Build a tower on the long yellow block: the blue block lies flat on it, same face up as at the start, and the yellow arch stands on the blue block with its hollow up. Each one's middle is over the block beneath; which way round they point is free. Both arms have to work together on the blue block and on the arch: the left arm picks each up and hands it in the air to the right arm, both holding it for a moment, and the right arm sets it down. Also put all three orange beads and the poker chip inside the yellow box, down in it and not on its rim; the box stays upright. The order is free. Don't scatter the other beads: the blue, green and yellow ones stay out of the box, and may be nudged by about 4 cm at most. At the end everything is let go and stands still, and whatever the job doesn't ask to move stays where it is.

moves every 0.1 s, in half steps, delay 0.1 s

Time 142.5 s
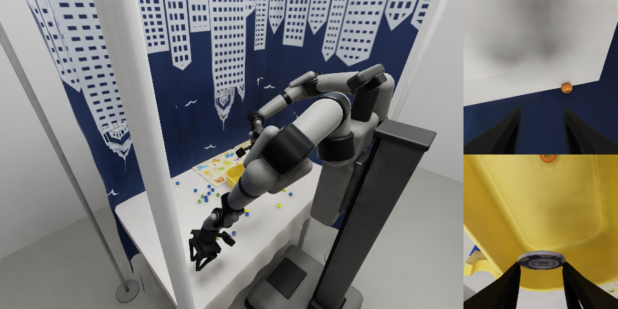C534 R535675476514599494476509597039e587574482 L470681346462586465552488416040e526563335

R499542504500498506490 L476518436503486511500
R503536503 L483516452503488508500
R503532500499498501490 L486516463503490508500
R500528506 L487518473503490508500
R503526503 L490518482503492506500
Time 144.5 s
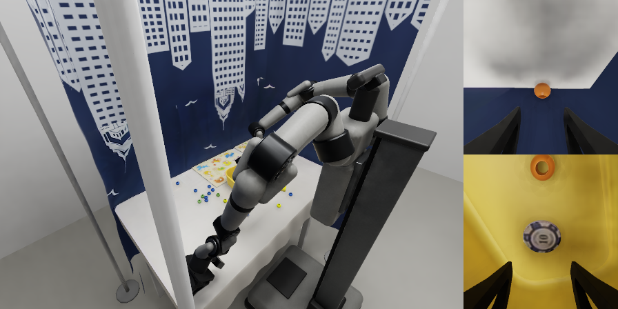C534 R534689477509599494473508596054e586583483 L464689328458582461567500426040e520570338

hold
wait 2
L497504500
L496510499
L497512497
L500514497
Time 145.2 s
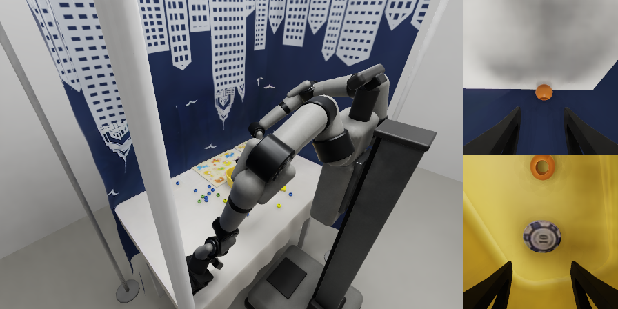C534 R534689477509599495473507596054e586583483 L463690328457582461567500426040e519571339

L499516496
L499514496
L500514497
L499514496
L497512497
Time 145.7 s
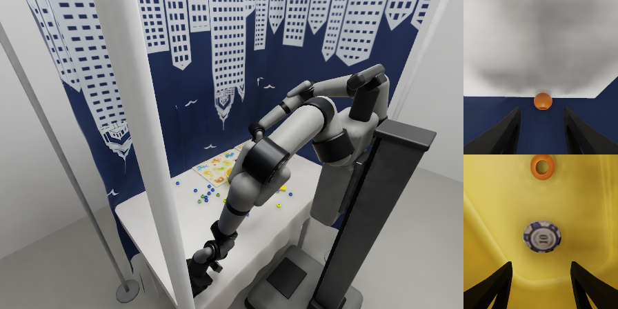C534 R534689477509599495473507596054e586583483 L462693327457582461567500426040e517573340

L499512496
L497514494
L499510496
L499508496
L497508494
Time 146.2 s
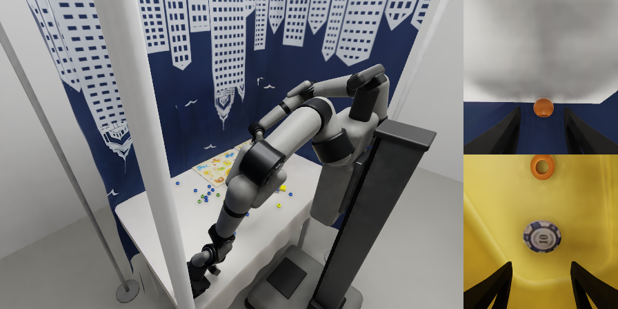C534 R534689477509599495473507596054e586583483 L460695326457581461567500426040e516575341

L494508494
L497506497
L497506497
L500500500
L500500500
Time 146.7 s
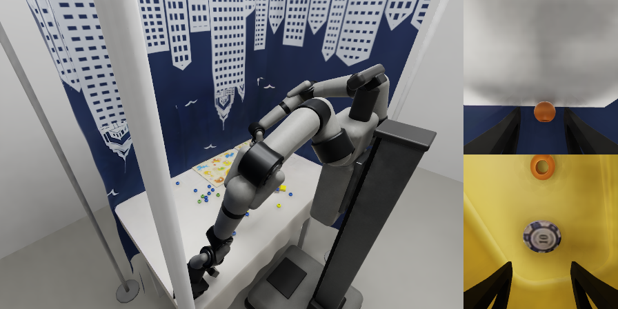C534 R534689477509599495473507596054e586583483 L459696325457582461567500426040e515577341

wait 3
L504500501
L504500501500500500469
L501498499500500500469
L497498503501500501478
L492496514503502503493
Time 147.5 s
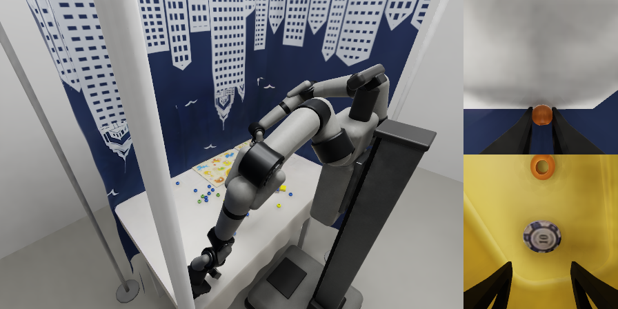C534 R534689477509599495473507596054e586583483 L461697323459582460568498427017e515576341

L492494511503502503493
L492494511503502503493
L492494511
L490494513
L493496507
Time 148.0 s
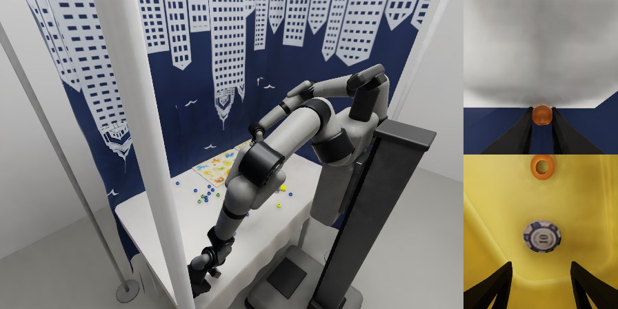C534 R534689477509599495473507596054e586583483 L460696325458582461568500427017e516576341

L504502496
L504502496
L503500497
L503502497
L503502497
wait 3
R500478503 L510482507
R500458503 L520464517
R503446517499500499500 L523454537501498499490
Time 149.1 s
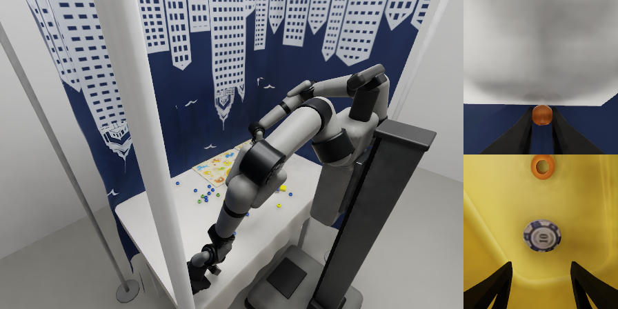C534 R534688477509599495473507596054e586582483 L462695327458582462567500426017e517574340

R506448531 L517452548503498500490
R509450537497500500500 L521456558504500499490
R510460538499500501496 L526462559506500497490
R509466540 L523466559504498499490
R510472541497500500500 L523470562503498497490
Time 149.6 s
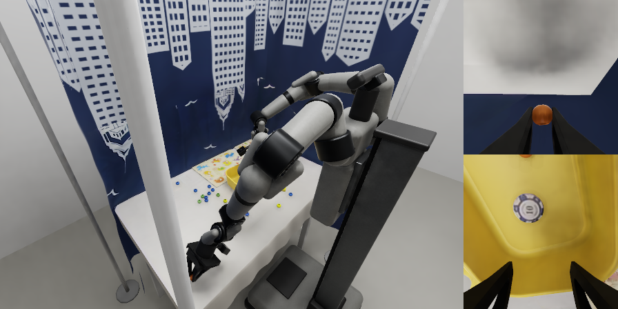C534 R536677484509599494473508596052e590573484 L469685340460585464567500426017e523566336

R504480527 L516480544
R506486528 L514482542504500499490
R509486531 L523480548
R513484544500500500500 L530478566504500496490
R507486535 L516484549
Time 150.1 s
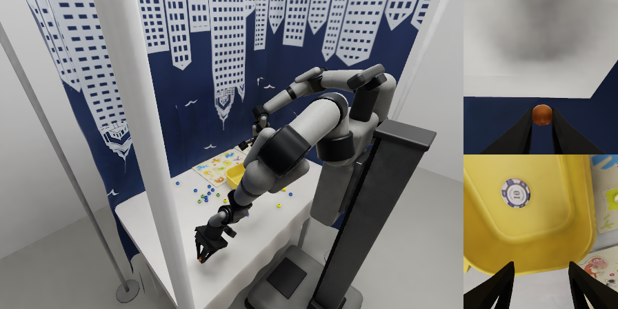C534 R538673491510599493471510595050e593569485 L475681352463587466567500426017e525564336

R506490528497500500500 L513484549504500499490
R506490528 L521484558
R509488540 L529484576504500496490
R507488530 L520490554
R507490527 L519490549503500497490
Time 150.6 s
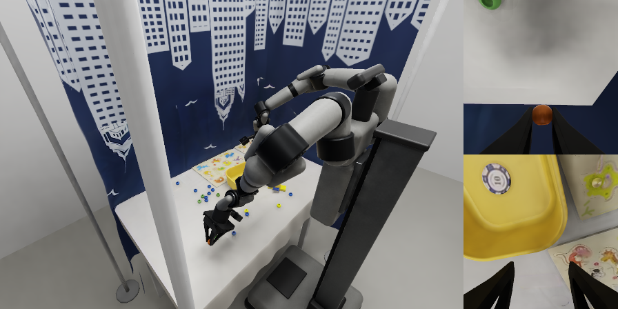C534 R540671498510599492471510595050e595567485 L481678366465588469567500426017e524564337

R507492527497498500500 L523486559504498496490
R509490537 L531486579506500494490
R507492527 L519488555
R506492523 L521492549501500496490
R507494524 L526490556503498494490
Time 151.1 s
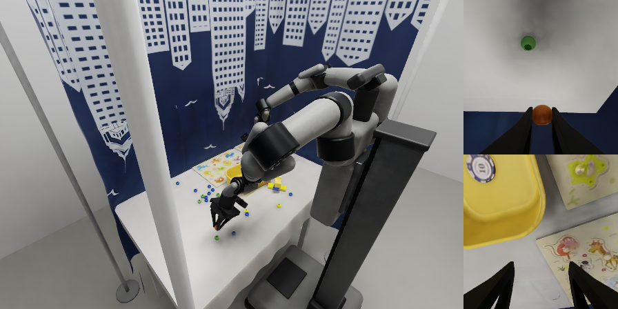C534 R541670504510599492470511595050e596566485 L486675378467590471567500426017e520565341

R510492532497500500500 L531488579506500494490
R507492524 L524492555504500496490
R506494520 L524496549503500494490
R504494521 L527494555
R507494530499498499500 L536492575504500493490
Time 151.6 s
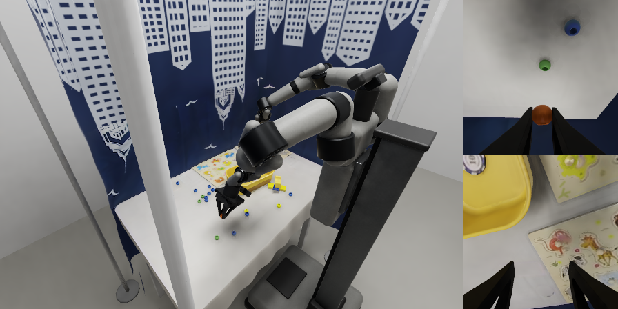C534 R543669509510599491470512595050e597566485 L491673392469591473568501427017e516567347

R507494521 L530496555504502493490
R506496517 L526498545
R504494518 L529498554501498496490
R507494524 L536498575504502493490
R507496518 L529498554503502494490
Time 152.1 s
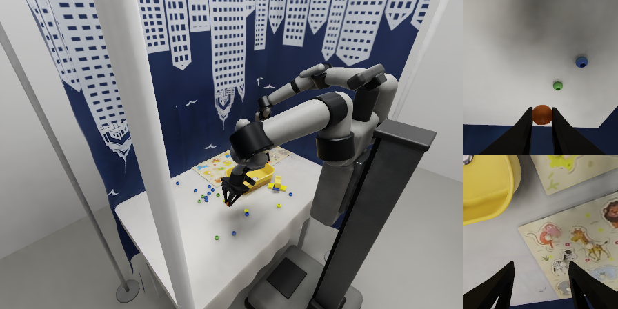C534 R544668514511599491469512594050e597566485 L497671407472593476567501426017e510571356

R507498516497500500500 L530500547501500493490
R507496518 L533500555501498493490
R509496523 L534498573504500493490
R507498516 L526500548
R507500513496500499500 L524504544501500496490
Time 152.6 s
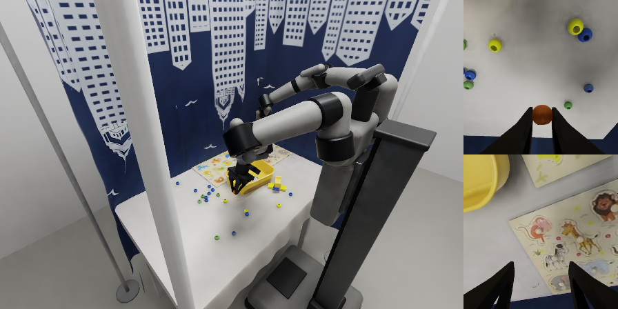C534 R545668519510599491468512594050e597566485 L503670422475595480567502425017e506575366

R509500514 L529504554500498494490
R509498520 L536504572501500493490
R504498510 L529500551503500494490
R504498510497498500500 L527506547503500494490
R506500511 L529508554501498493490
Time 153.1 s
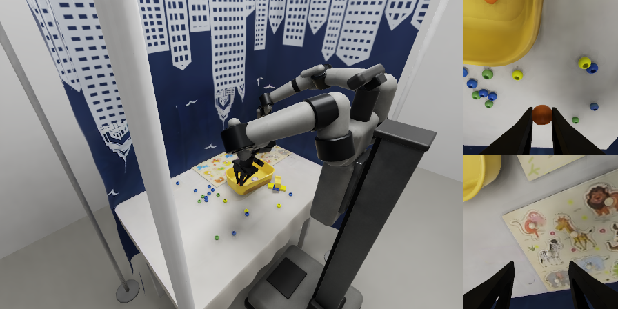C534 R546667522511599490468513594050e597567486 L509671434478596482567502426017e504581377

R509500517 L536508572503500494490
R507500513 L530504549
R507498510 L528510545500500494490
R507498513496498499500 L529516554501498493490
R507498516 L533518569504500493490
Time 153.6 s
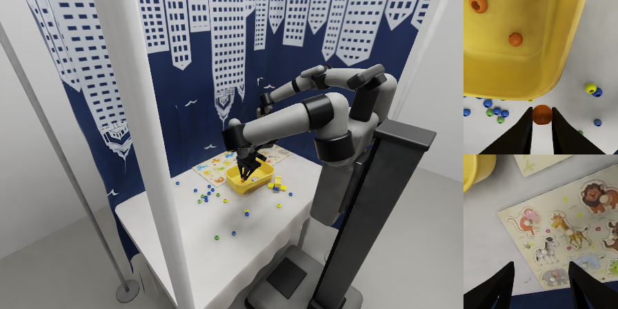C534 R546667525511599489467514593050e597568486 L514673447480597484567502426017e505586388

R507500513 L533512547501502493490
R504500504 L526524539500500494490
R503500506 L521534544503498494490
R504500510 L524538547503500494490
R504500507 L524530541e514522537
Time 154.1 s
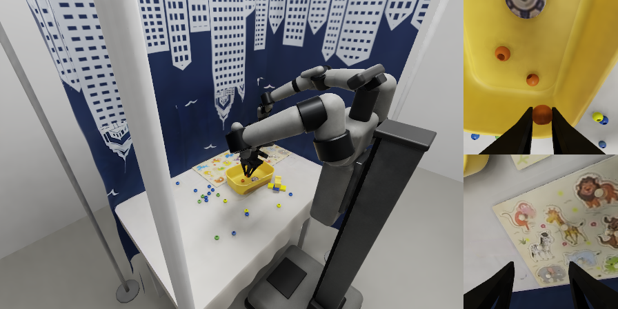C534 R548667528511599489467514593050e597568486 L520679459484598485568500427017e507594398

L513526527503500497490e511516525
L510526513
L506526503
L506524503
L506518506
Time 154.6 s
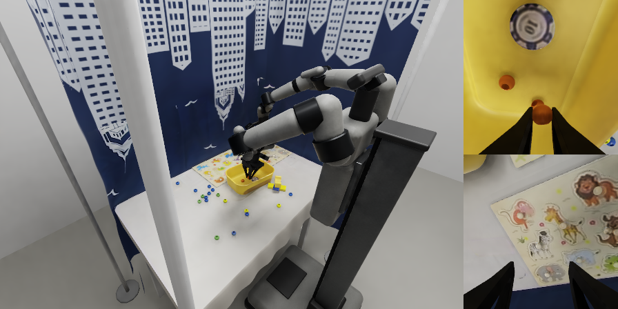C534 R548667529511599488467515593050e597569486 L521686463486598486568500427017e509599402

L504516504
L501514504
L500514506
L501512507
L503506506503502500519
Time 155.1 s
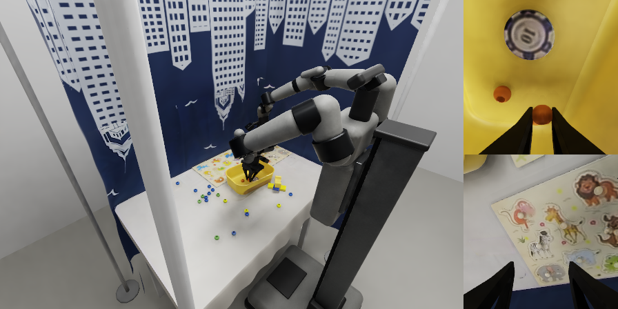C534 R548667529511599488467515593050e597569486 L522690463486598486568499427017e510601403

L503502506503502500519
L500500503501500499515
hold
hold
hold
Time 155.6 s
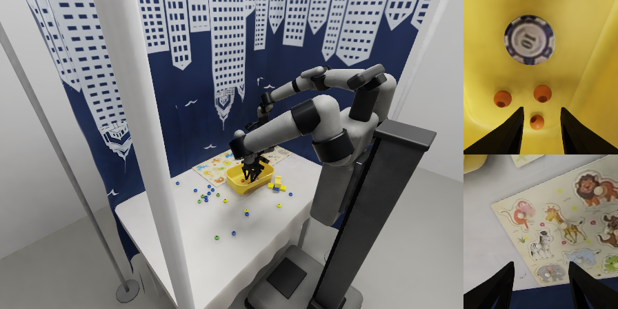C534 R548667529511599488467515593050e597569486 L522690464486598487568500426034e510602402

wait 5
L499478499
L497458500
L470434493503496500500
L446424486506490500500
L426438478506490500516
L433460476503492500516
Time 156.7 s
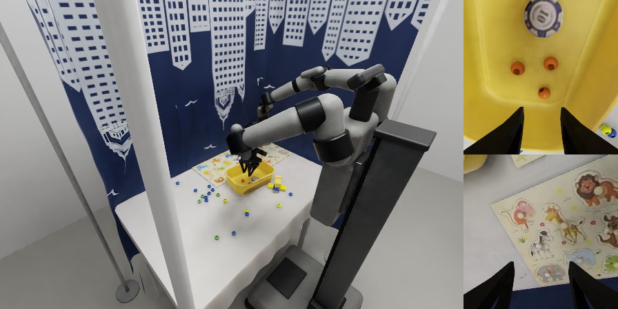C534 R548667529511599488467515593050e597569486 L517678463487599491569502428037e507594397

L449474478501494499510
L466480483
L472482489501496499500
L475484492
L477490492501496499500
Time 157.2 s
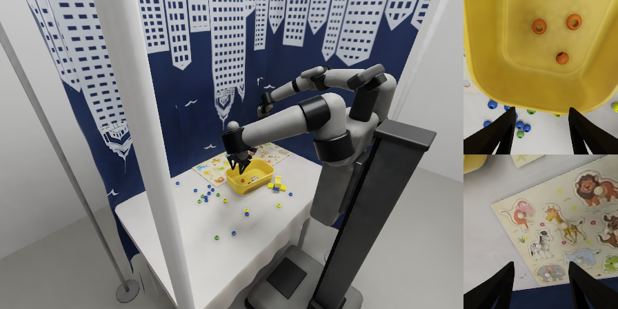C534 R548667529511599488467515593050e597569486 L506672460488599492572503431049e504589389

L483492492
L486492494
L490494493501498499500
L489492494
L486494494
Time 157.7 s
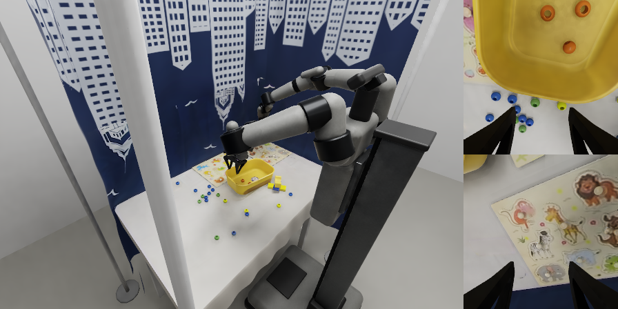C534 R548667529511599488467515593050e597569486 L502670458489599494573504432049e503587386

L490496496
L494498497
L497498500
hold
hold
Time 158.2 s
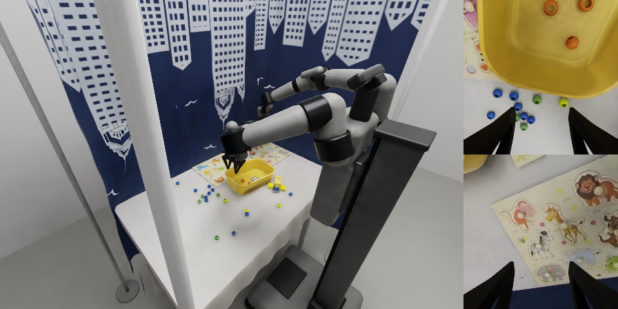C534 R548667529511599488467515593050e597569486 L500670458489599494573504432049e503586385

hold
hold
hold
hold
hold
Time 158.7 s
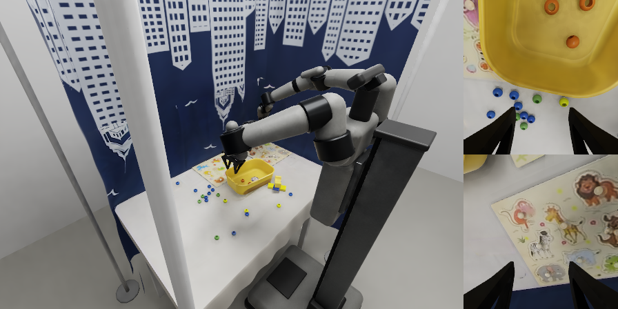C534 R548667529511599488467515593050e597569486 L500670458489599494574504432049e503586385

hold
hold
hold
hold
hold
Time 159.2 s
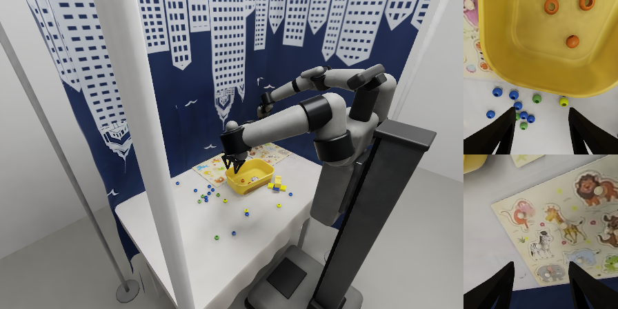C534 R548667529511599488467515593050e597569486 L500670458489599494574504432049e503586385

done
